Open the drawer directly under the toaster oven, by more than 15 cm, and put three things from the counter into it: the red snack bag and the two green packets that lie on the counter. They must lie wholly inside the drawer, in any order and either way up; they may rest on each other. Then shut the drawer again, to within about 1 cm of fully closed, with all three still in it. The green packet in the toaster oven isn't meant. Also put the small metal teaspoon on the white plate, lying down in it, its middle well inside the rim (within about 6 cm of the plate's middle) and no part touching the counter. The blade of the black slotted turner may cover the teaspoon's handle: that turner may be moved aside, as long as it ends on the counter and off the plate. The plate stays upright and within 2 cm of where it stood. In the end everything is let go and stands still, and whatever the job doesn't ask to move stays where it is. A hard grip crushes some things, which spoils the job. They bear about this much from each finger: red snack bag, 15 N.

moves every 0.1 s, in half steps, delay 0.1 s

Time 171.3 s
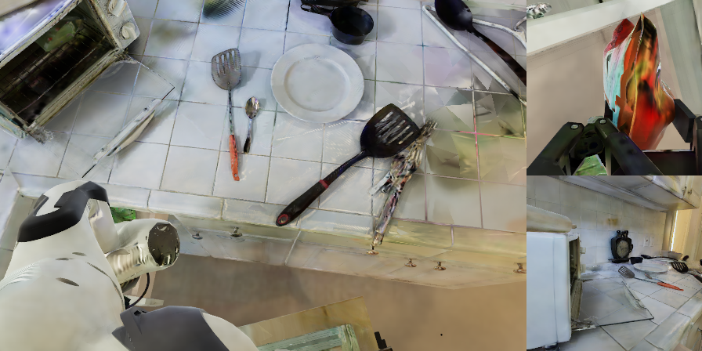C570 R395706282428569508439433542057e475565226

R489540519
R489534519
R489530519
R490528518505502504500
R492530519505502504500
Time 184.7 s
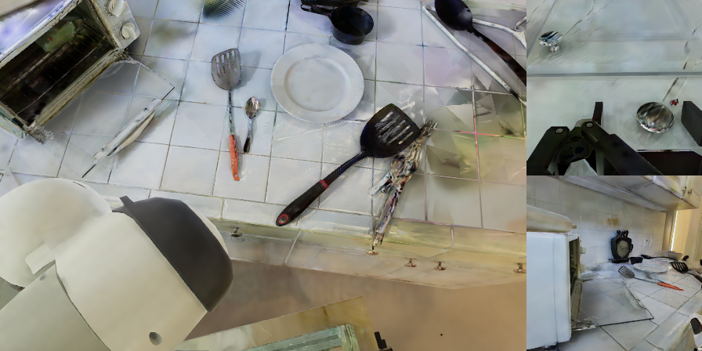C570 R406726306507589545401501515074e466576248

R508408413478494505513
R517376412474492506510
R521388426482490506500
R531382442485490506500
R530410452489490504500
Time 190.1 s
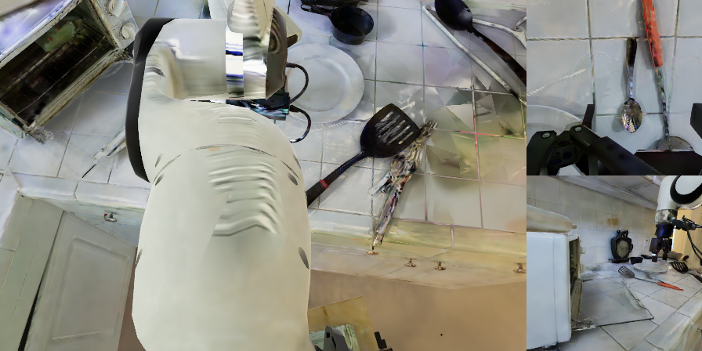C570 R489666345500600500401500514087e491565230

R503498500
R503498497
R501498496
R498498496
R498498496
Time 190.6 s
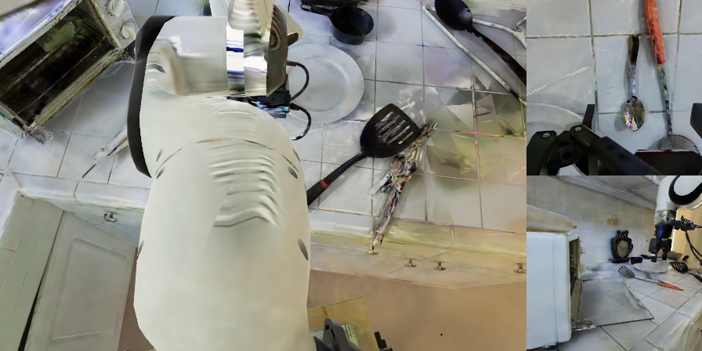C570 R489666346500600500401500515087e491565231

R498498496
R501498496
R501498496
R501498496
R501498496
R501498496
R501500496
R500500497
R500502497
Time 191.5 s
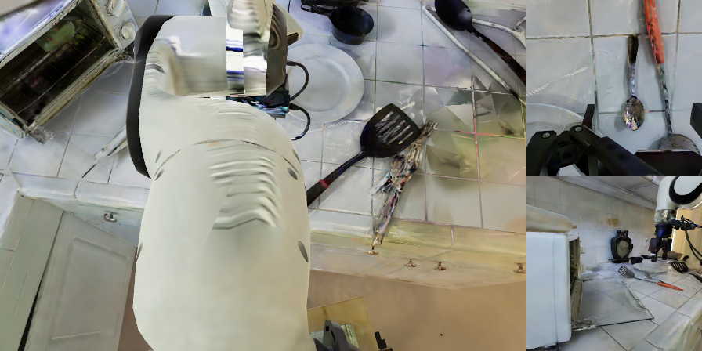C570 R489666346500600500401500516087e491565231

R500502497
R500502497
hold
hold
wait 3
R500530500500498500460
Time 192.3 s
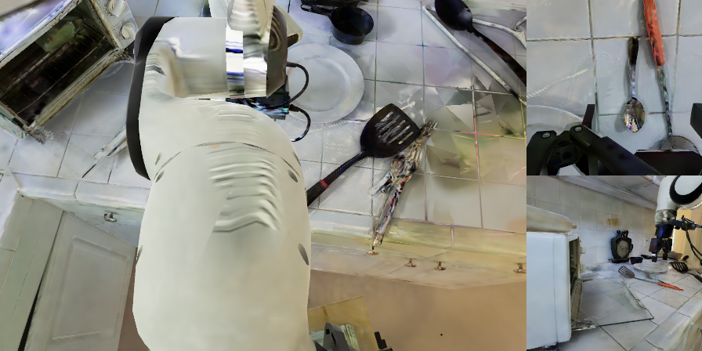C570 R489666345500600500401500516087e491565230

R498560499500496500460
R497572500502494501460
R498586506502494501460
R497590510502492501466
R497586513502494501476
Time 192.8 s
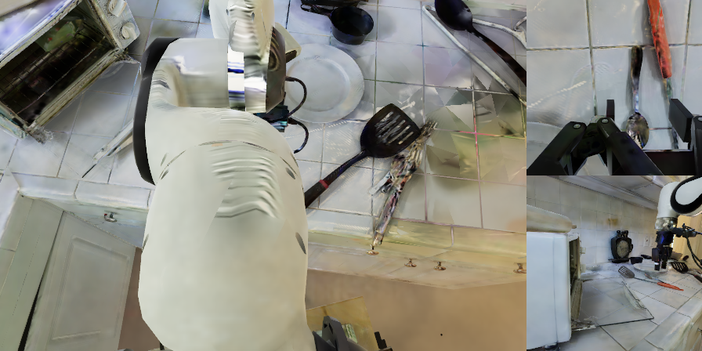C570 R489674343500600499401501515049e490565232

R498580514502494501486
R497564516
R499550517
R499532517
R499520517
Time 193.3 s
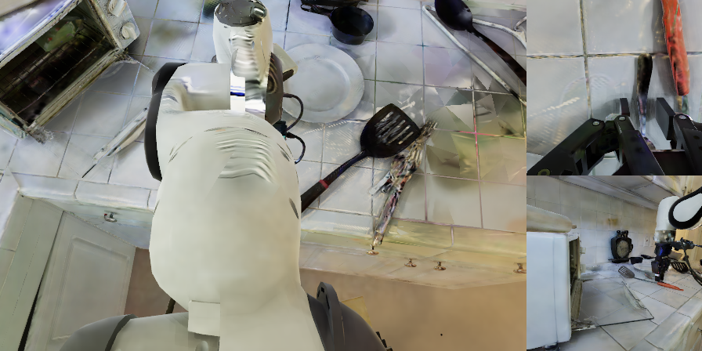C570 R489686343501600499401501514030e490567237

R498512514
R498512514
R498512512
R498512509
R499514507499500502470
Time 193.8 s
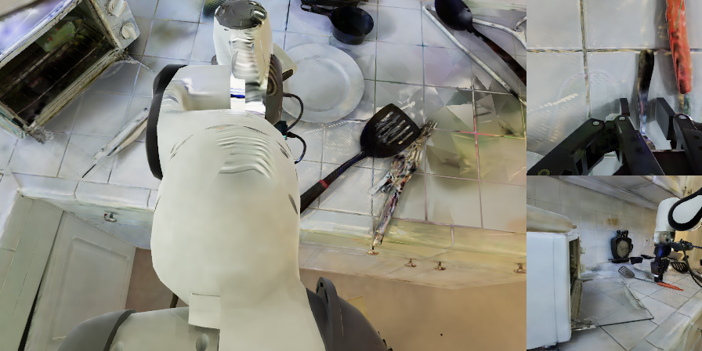C570 R489687344501600500401501513030e490567237

R499514507499500502470
R498512506499500502473
R500514503499500502484
R502514501499502502492
R502514501499502502492
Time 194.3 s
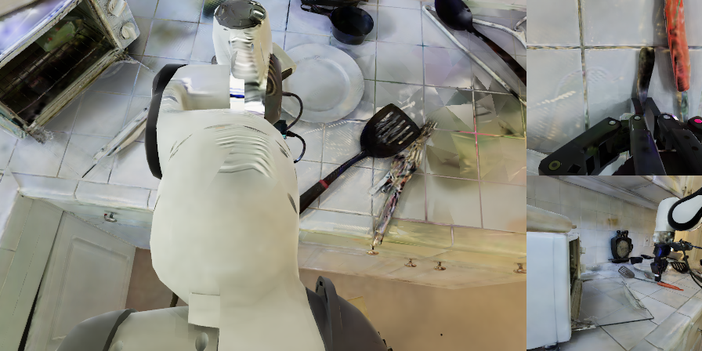C570 R489687345500600501401500512008e490567237

R502476501499502502492
R502438501
R502406501
R501378498
R501396493
R502426488
R500460484
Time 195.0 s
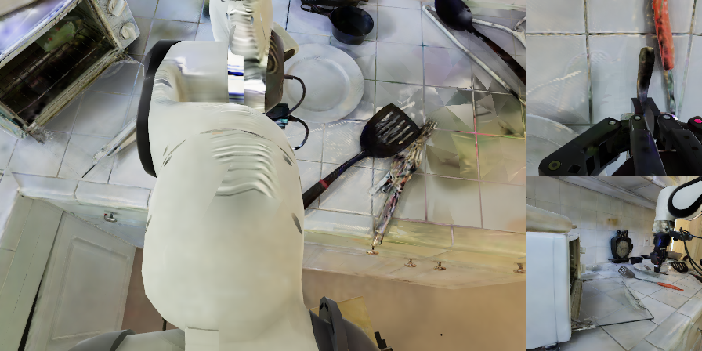C570 R489675347500600502401500512008e490566234

R500480484
R500486487
R500486487
R501484490
R500484494
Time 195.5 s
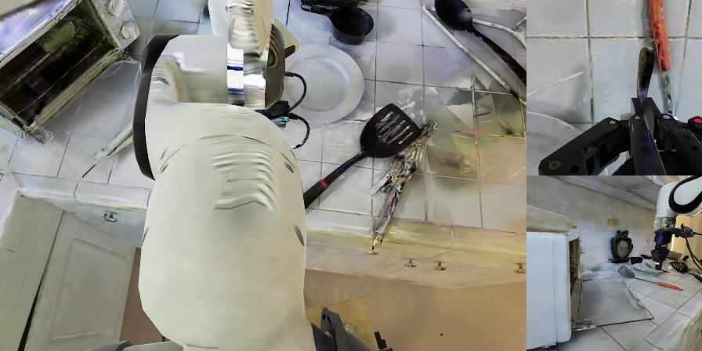C570 R489673346500600500401500512008e490565232

R500486497
R498492499
hold
hold
R500504500
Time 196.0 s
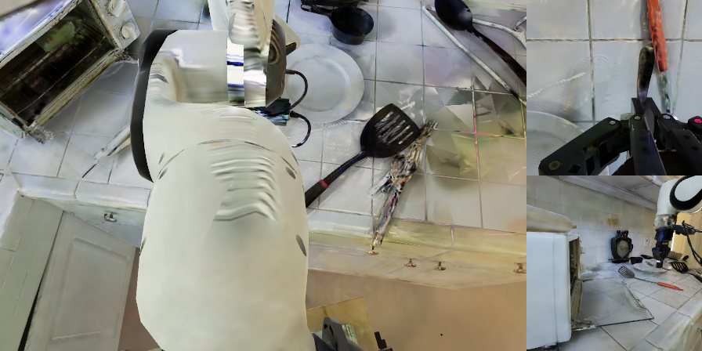C570 R489670345500600500401500513008e491565231

R500504500
R500504500
R500504500
R500504500
R500504500
R500504500
R500504500
R500504500
R499504502
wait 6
R524498521
R548500536
R559500545
R574500555
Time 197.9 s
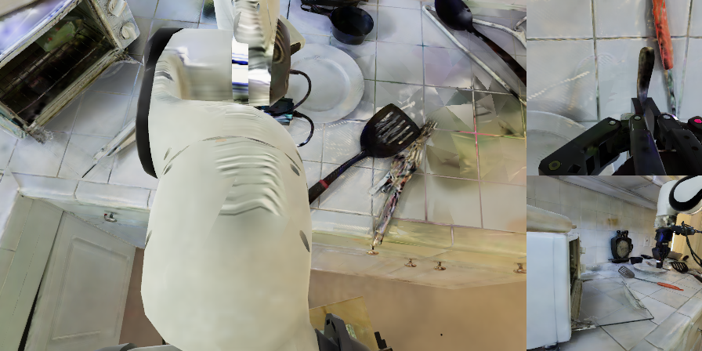C570 R492671346500600500401500515008e491566233

R579500562
R581500566497492500492
R582500567497492500492
R582500567497492500492
R581500566497492500492
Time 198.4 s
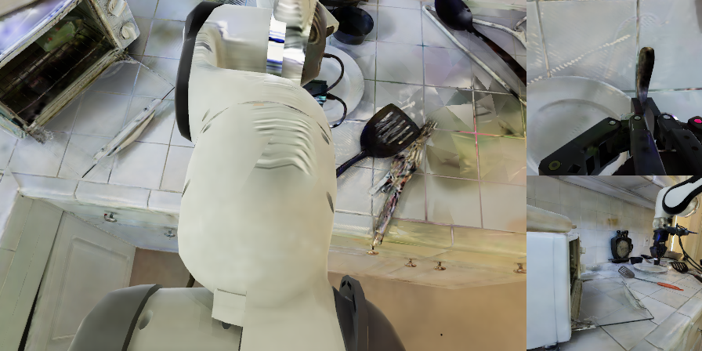C570 R506671356500600501401500516008e493569241

R582502564496492502492
R583502565496492502492
R583504565496494502492
R570530557497494500492
R555556549497492500492
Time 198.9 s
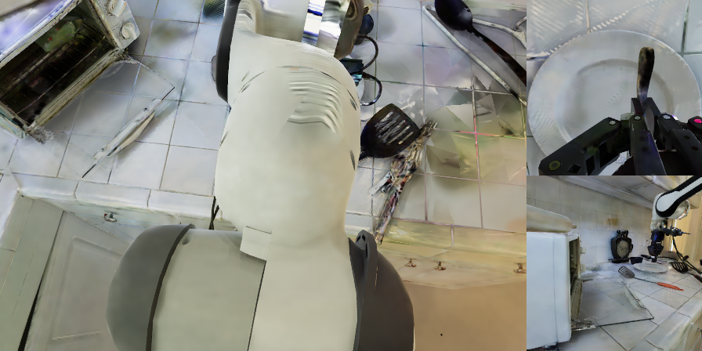C570 R521672366501600501401500516008e496574251

R537562537496492502492
R522558529499492502492
R513548524502492501492
R509534518503492500492
R507526514503494500492
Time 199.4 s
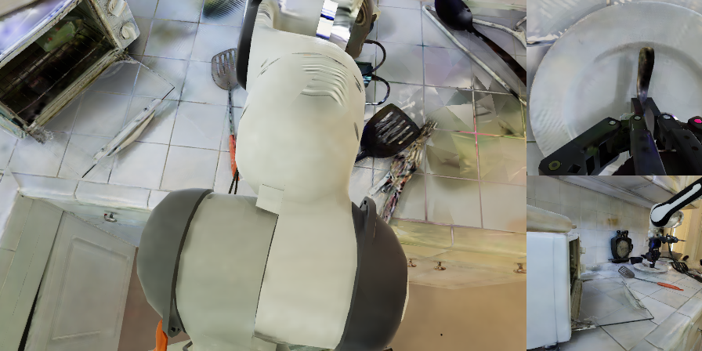C570 R526682369500600499401500515008e498579259

R507514511503494500492
R505508510502494501492
R505506507502494501492
R505506507502494501492
R505506507502494501527
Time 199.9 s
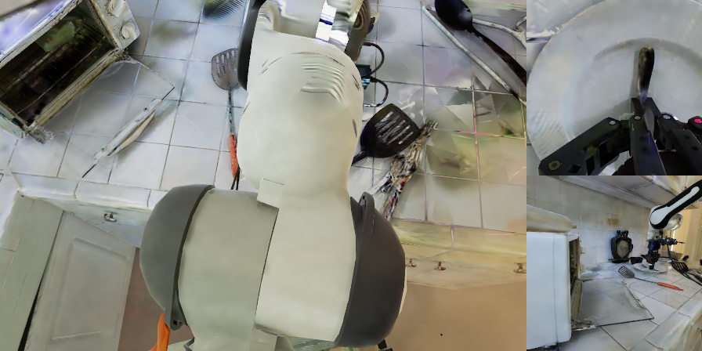C570 R527684370500600499401500515008e498580260

R505506507502494501527
R505506507502494501526
R503504505500496500517
R498466496500498500507
R496426486
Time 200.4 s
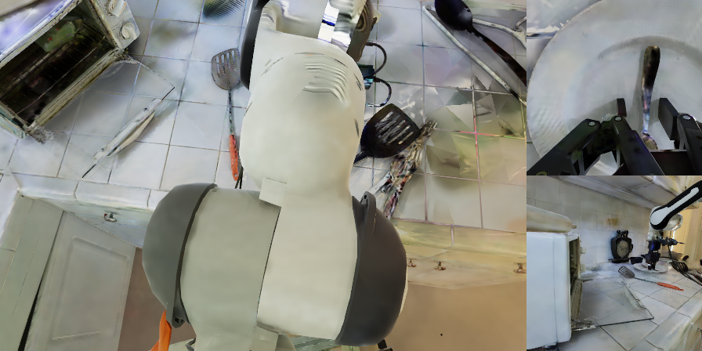C570 R528685371500600500401500513035e498580260

R490400450504500498540
R486382412507500498540
R481382377508500496540
R483414384504498495539
R482424370504500495530
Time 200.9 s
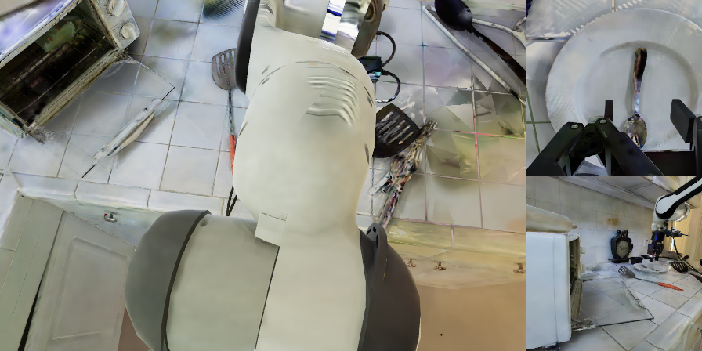C570 R527670366500600505401499513061e498574251

R484454395501500496521
R488472419501500496511
R491486443
R495494462
R498498472
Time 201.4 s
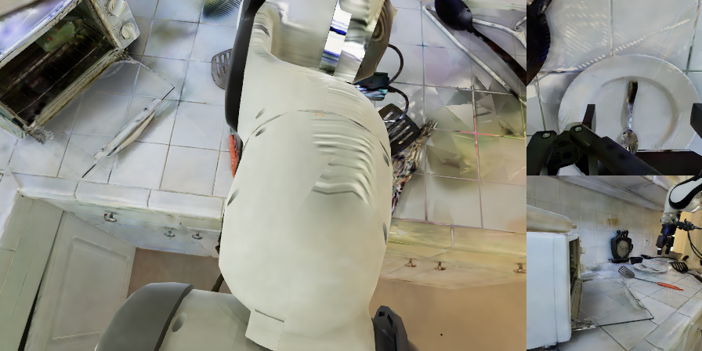C570 R525663355499600507401498512087e496567237

R499498476
R499496476
R498492480
R497492485
R499494492
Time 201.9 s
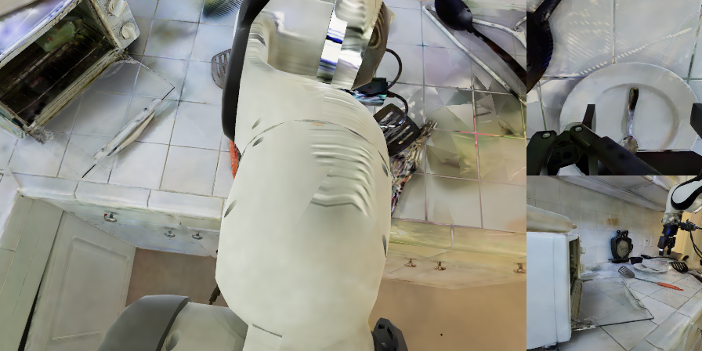C570 R525663352501600506401500511087e496567235

R501498496
hold
R502502504
R500502506
R500502506
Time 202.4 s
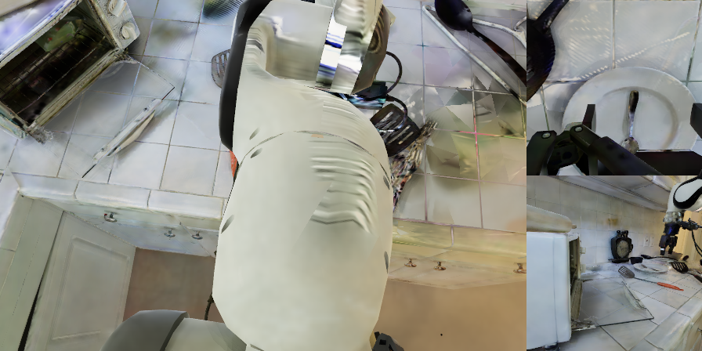C570 R525662351502600507401501513087e496566233

R500502506
R500502506
R500502506
R500502506
R500502506
R502502504
R502500504
R502500504
R502498504
R502498504
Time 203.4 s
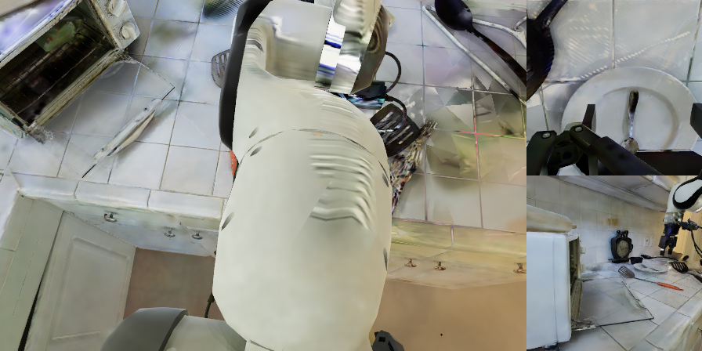C570 R525663351502600507401501513087e496566234

hold
hold
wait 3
R491500498e498500499
R469502497e495498493
R433504496e489496488
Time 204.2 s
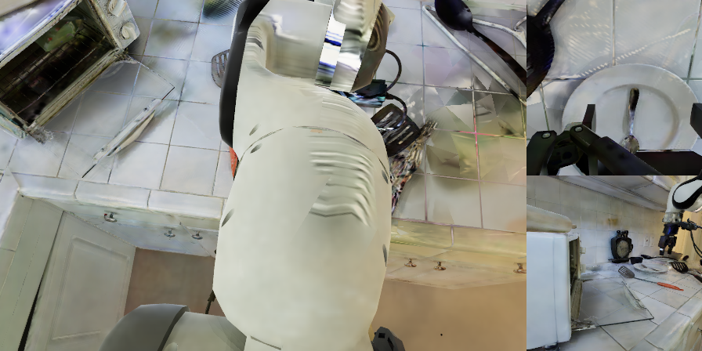C570 R525662352502600507401501513087e495566234

R389506492500502497500e481492479
R347510480e476490467
R313514464500502494500e473486454
R290512445504502493500e474484438
R278512425508502494500e480482425
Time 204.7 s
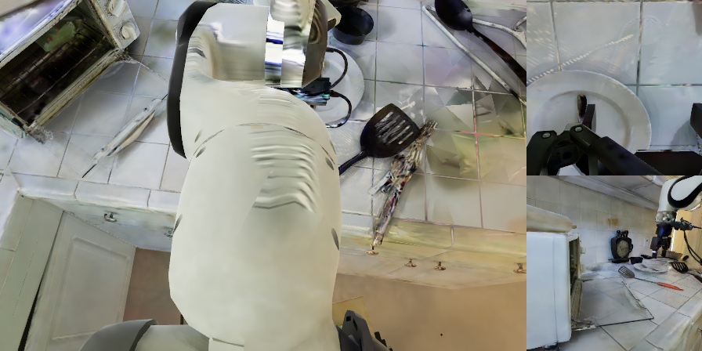C570 R501664353504600505401503513087e492566233

R272512404510502495500e487482416
R273514381511502496500e498482409
R281518362513502498500e509484408
R296520348516502500500e519488409
R315522335517500501500e531490411
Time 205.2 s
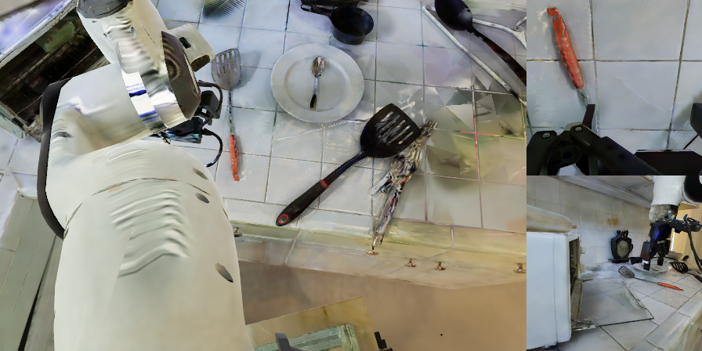C570 R455668338508599509401507514087e488564224

R335522326516500503500e541492417
R356522323516500506500e549496424
R378520326515498507500e553498432
R401520335514498509500e556500440
R427518351512498510500e557502448
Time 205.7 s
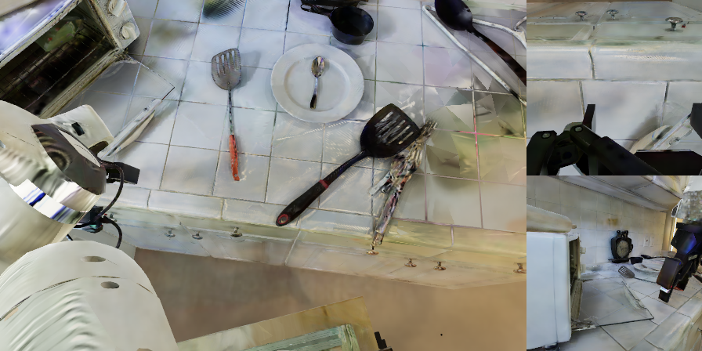C570 R421672309508598518401506514087e490563214

R448516372511498509500e555504457
R469512398509498508500e551504465
R485508427506498508500e542504472
R501504456505500507500e535504477
R509500474
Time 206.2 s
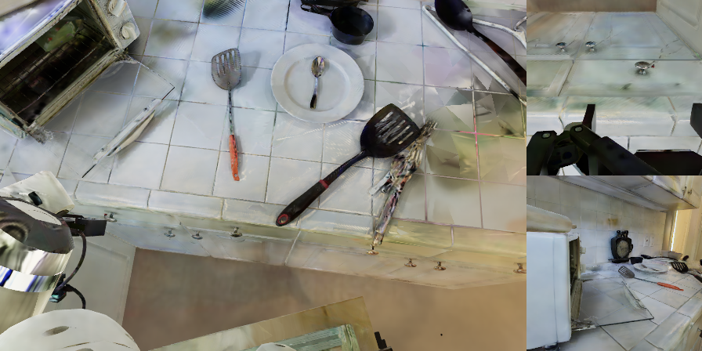C570 R410675290505597523401502513087e495563210

R513500485
R512500486
R512500486
R512502486
R510500488
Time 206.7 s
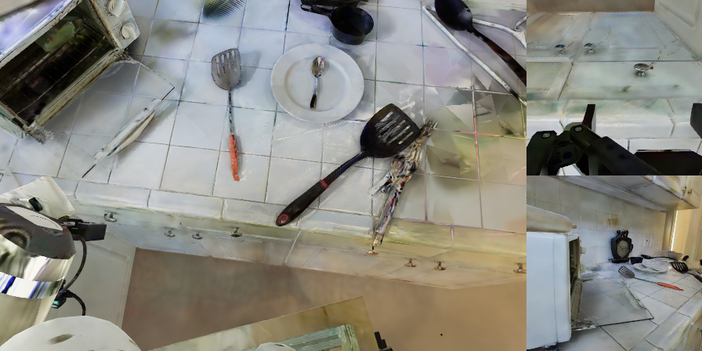C570 R410675289504597524401501513087e496563209

R508500491
R505498494
hold
hold
hold
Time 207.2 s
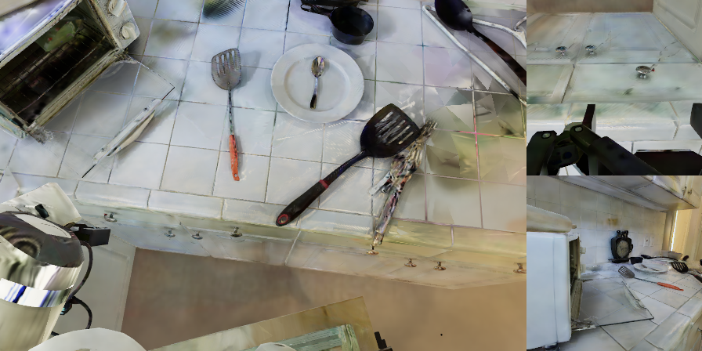C570 R412675287503597524401500513087e499563207

R497502503
R497502503
R497502503
R497502503
R497502503
R497502503
R497502503
R497502503
R496502502
R496500502
R496498502
R496498502
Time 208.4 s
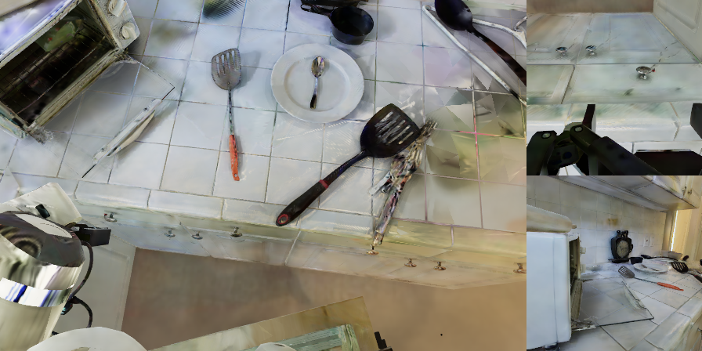C570 R412675287503597524401500513087e499563207

hold
hold
hold
hold
hold
R496528507503500500468
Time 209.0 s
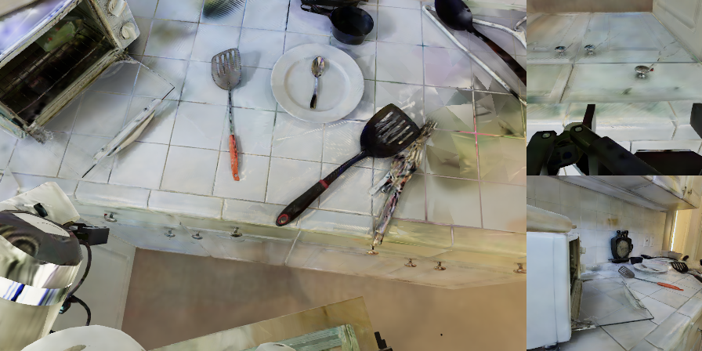C570 R411675287503597524401500513087e498563208

R490556515507500498468
R489568517507500498471
R487588518507500498482
R488596521510500498491
R488598524511500499500
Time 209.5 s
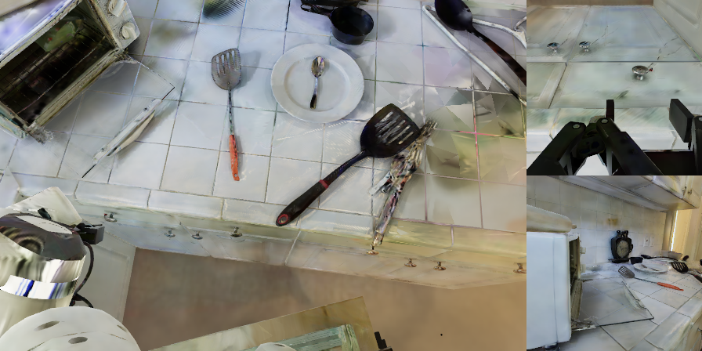C570 R408683290504596529401500513054e491563213

R486602522511500499500
R485602521511500499500
R483600520510502501500
R481598526510502501500
R480598533507502501500
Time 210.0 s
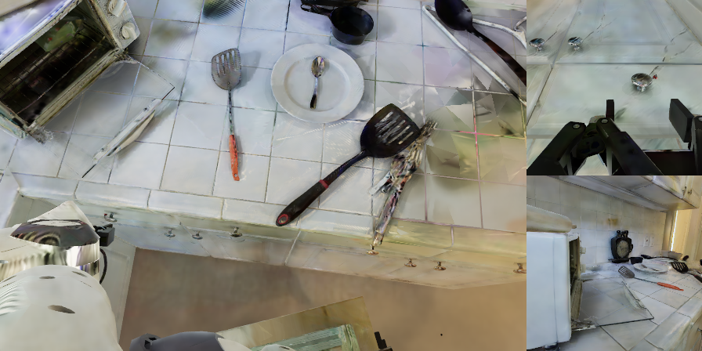C570 R407701294505593537401501512054e478564223

R482590534507500501500
R485584537
R487578537
R493572539
R495570540
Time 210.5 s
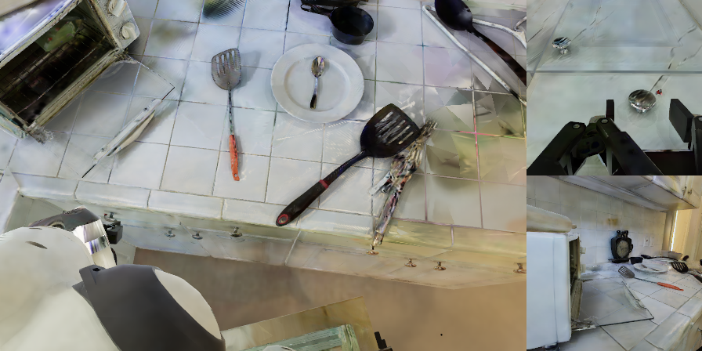C570 R405716299506591541401501512054e465570234

R497554531
R496540523
R495522512
R495510506
R496502502
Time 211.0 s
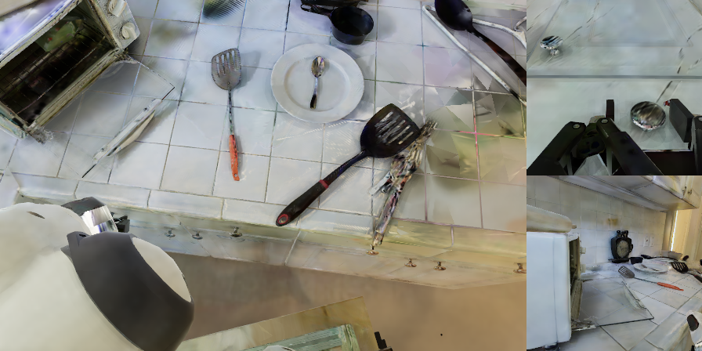C570 R405725304507591541401502513054e458575241

R498500499
R500500497497500503492
R500502497497500503492
R503502497497500503486
R503502497497500503492
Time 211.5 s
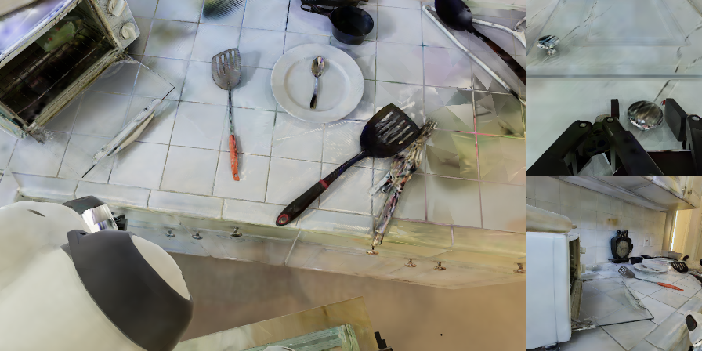C570 R404725305506591541401501513045e458575241

R503502497499500502486
R503502497500500500493
R503500497500500500464
R501500498500500500467
R501500498500500500467
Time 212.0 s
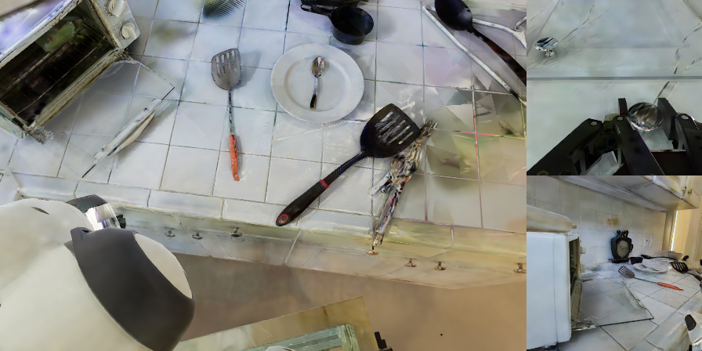C570 R404725305505591540401500513033e458575242

R501500498500500500467
R500500487
R499500476497500500490
R496500446493500499490
R492502417489500501490
R489502399487500500490
R487502376484500500490
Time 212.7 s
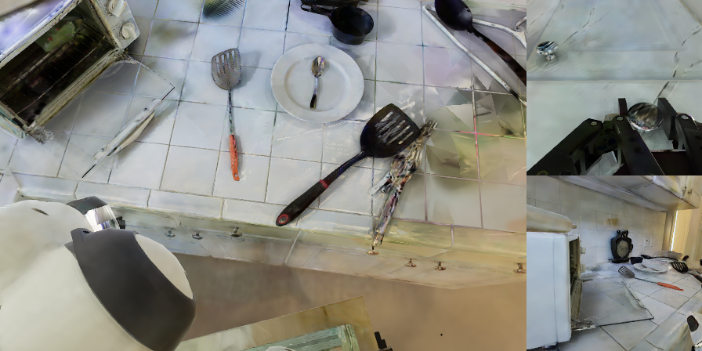C570 R404725302504592539401499513033e459575241

R485500366482500500490
R486500362482500500490
R486500362482498500490
R486500362482498500490
R485500366483498499490
